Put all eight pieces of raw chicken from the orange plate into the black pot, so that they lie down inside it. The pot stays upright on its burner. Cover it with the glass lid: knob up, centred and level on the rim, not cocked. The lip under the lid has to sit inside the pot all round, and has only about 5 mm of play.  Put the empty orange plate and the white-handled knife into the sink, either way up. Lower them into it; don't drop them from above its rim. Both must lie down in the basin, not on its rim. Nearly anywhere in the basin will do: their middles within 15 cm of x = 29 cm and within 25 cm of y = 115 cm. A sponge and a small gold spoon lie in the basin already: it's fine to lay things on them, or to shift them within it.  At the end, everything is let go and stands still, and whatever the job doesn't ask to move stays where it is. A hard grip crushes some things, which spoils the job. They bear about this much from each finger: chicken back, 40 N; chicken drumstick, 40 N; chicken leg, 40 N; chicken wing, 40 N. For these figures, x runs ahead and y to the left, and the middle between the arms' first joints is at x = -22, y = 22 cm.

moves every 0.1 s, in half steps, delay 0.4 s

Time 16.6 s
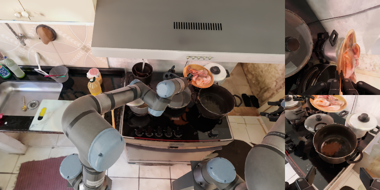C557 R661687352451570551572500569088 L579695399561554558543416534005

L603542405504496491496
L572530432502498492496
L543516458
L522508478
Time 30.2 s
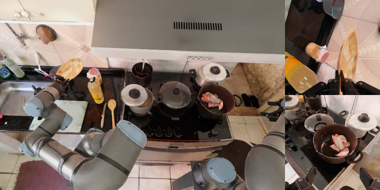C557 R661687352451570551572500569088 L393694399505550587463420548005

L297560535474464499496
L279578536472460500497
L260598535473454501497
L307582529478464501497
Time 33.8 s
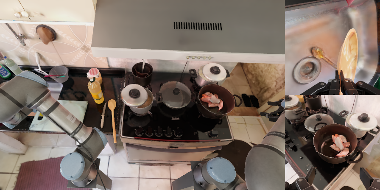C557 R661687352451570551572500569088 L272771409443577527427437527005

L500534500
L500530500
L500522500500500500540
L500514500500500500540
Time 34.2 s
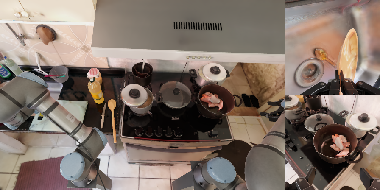C557 R661687352451570551572500569088 L272775409443577527427437527005

L500508500500500500540
L500504500500500500540
L500504500500500500540
L500502500500500500540
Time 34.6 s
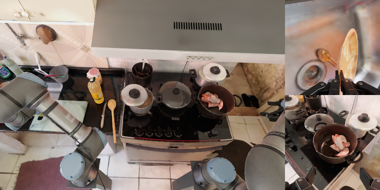C557 R661687352451570551572500569088 L272779409443577527427437527005

L500502500500500500535
L500500500500500500535
L500500500500500500521
L500500500500500500505
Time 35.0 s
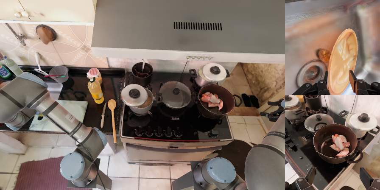C557 R661687352451570551572500569088 L272780409443577527427437527044

hold
hold
hold
hold
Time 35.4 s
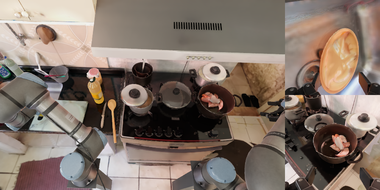C557 R661687352451570551572500569088 L272780409443577527427437527079

hold
hold
hold
L507494496
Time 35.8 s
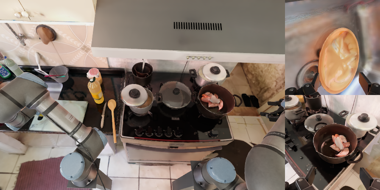C557 R661687352451570551572500569088 L272780409443577527427437527080

L512488493
L517482490
L520474491
L520468491
L520464491
L518460492
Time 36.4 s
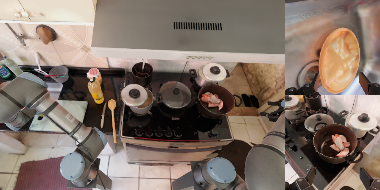C557 R661687352451570551572500569088 L272780409443577527427437527080

L516458491
L514456492
L512456493
L509466495
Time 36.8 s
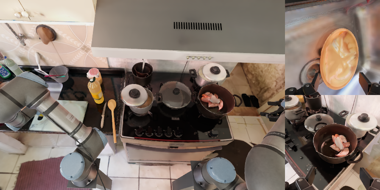C557 R661687352451570551572500569088 L275777408443577527427437527080

L505476497
L503484498
L502490499
L502494499
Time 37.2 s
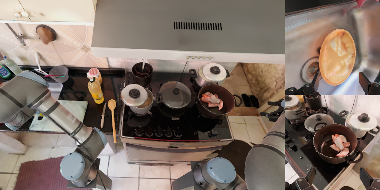C557 R661687352451570551572500569088 L276772407443577527427437527080

L502496499
hold
hold
hold
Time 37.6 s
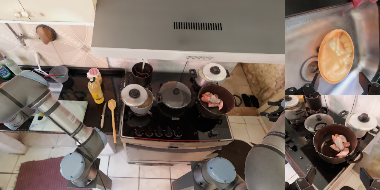C557 R661687352451570551572500569088 L277770407443577527427437527080

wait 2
L505496502500502500500
L520486503496508500500
L544468505489518501500
L574448509483532503500
L606426509477544504500
L639410506471556505500
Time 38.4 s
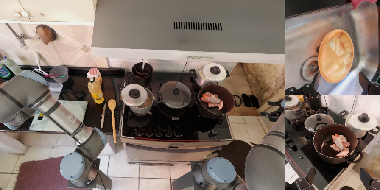C557 R661687352451570551572500569088 L277769406443577527427437527080

L670398500465568508500
L699394491462576510500
L723394480460586511500
L743400466459592512500
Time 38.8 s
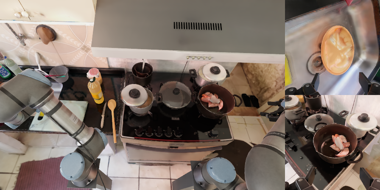C557 R661687352451570551572500569088 L285763407445579529432438539080

L691428468468572509500
L701438457469574511500
L709448446467578512500
L730456432467586514500
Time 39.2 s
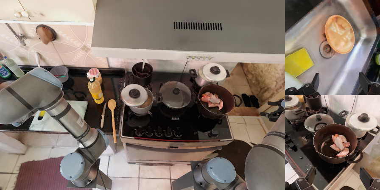C557 R661687352451570551572500569088 L307751407452581532450444566080

L744466419465592515500
L744480411468594516500
L733494407469592515500
L714506407473586513500
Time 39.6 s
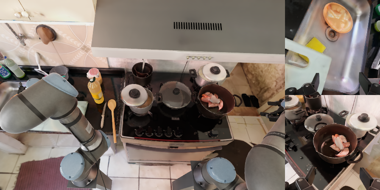C557 R661687352451570551572500569088 L333742402459584535478453586080

L689516412477578513500
L662522420481566511500
L628522434484554509500
L592520452488540507500
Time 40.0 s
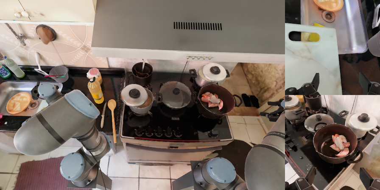C557 R661687352451570551572500569088 L362738392467587537515466593080

L558514469493526504500
L533508481497514502500
L517504490498508501500
L509502495
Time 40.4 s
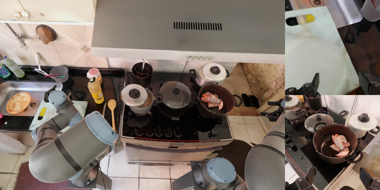C557 R661687352451570551572500569088 L382740382474589538543475587080

L503502498
hold
L515506503497508499500
L550518506489528501500
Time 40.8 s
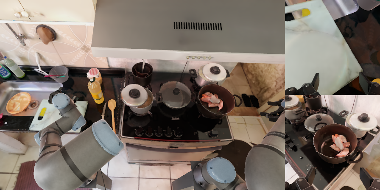C557 R661687352451570551572500569088 L387741379476589538550478584080

L599536508479556503500
L652552504467588507500
L694564494459614509500
L717570478455632509500
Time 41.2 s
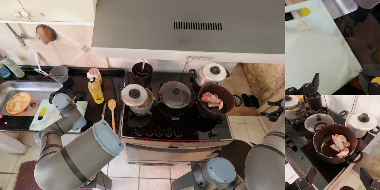C557 R661687352451570551572500569088 L388742379477589538552478583080

L720570463455636509500
L698562452461626508500
L654548455469600506500
L600530466480568505500
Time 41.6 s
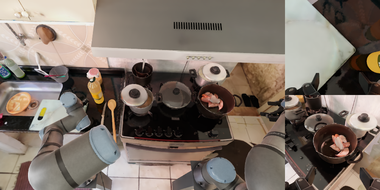C557 R661687352451570551572500569088 L405747379486593533576488564080

L557516479488540502500
L529508490494520501500
L512502498498510501500
L504500500
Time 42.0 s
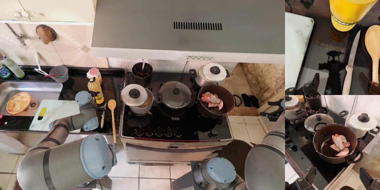C557 R661687352451570551572500569088 L429755374498598521598498519080

hold
hold
hold
hold
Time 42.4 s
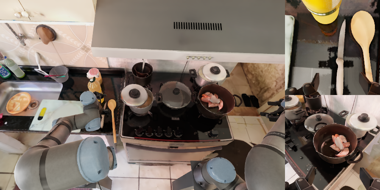C557 R661687352451570551572500569088 L434757372499598517600500506080

L500510500500500500460
L503520498500500500460
L507532496500502500460
L510540494
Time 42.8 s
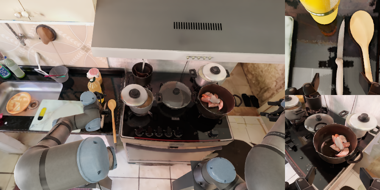C557 R661687352451570551572500569088 L434757372499598517600500505080

L510544494500504500473
L508546493500504500489
L506544494
L504544495
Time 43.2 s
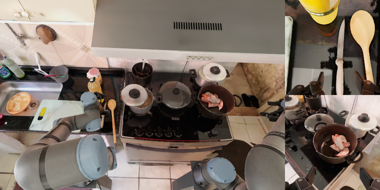C557 R661687352451570551572500569088 L434758372499598518600500505056

L502540496
L502536496
L501528497497500499464
L501518497497500499464
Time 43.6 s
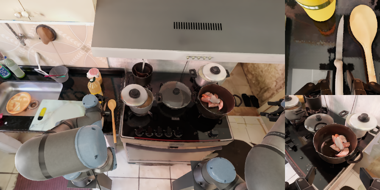C557 R661687352451570551572500569088 L435763372499598518600500503036

L501512497497500499464
L501506497
L501504497500500500481
L501504497500500500481
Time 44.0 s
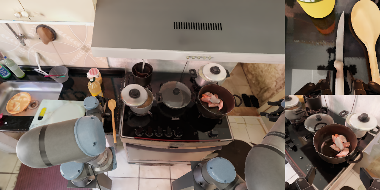C557 R661687352451570551572500569088 L435767372499598518600500503036

L502504496500500500481
L502504496
L502504495
L502504495
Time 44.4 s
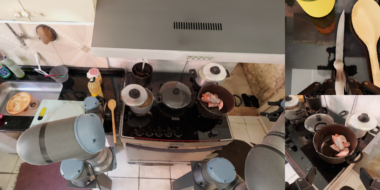C557 R661687352451570551572500569088 L435768372499598518600500503019

L502504495
L502496487
L501490481
L500482472
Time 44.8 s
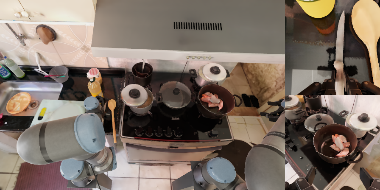C557 R661687352451570551572500569088 L435768372499598518600500503019

L499474470
L500470468
L499468466
L498470464499510498490
L494472462499518498490
L489478460499532498490
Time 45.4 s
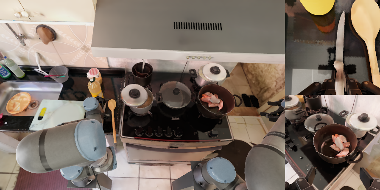C557 R661687352451570551572500569088 L435766370499598518600500503019

L486482460499542498490
L488488467500538500490
L488490470500540500490
L489492472500540500490
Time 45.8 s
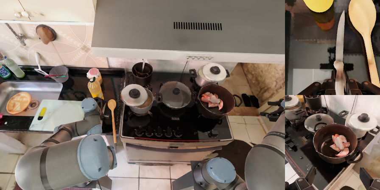C557 R661687352451570551572500569088 L435762366500598518600500499019

L490492474498538501490
L487486473497538499490
L485480474497536499490
L484472477499528498490
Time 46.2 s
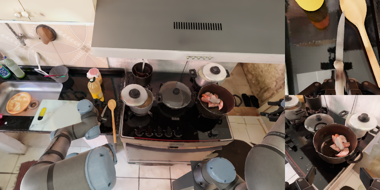C557 R661687352451570551572500569088 L433760362503598518598500483019

L485466481500520500490
L486460487500512500490
L487460489500508500490
L492468493
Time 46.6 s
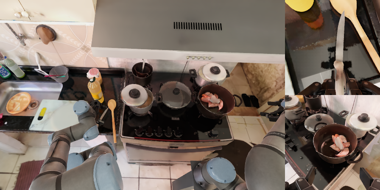C557 R661687352451570551572500569088 L432759359505599516594500467019

L495478496
L496488498
L499494498
hold
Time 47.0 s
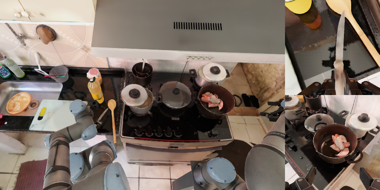C557 R661687352451570551572500569088 L430754357506599516592500461019

hold
hold
hold
hold
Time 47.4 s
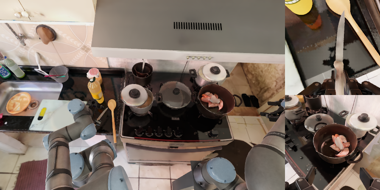C557 R661687352451570551572500569088 L429752357507599516592500460019

L481494504500496500490
L435474511498492504490
L370448514494486506490
L308420505491480508490
L267402487487476510490
L310420481488480507490
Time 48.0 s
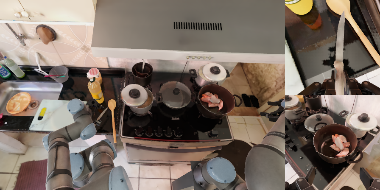C557 R661687352451570551572500569088 L428752357507599516592500460019

L322422465490480506490
L362438463490484503490
L404456469494490501490
L439472477497494502490
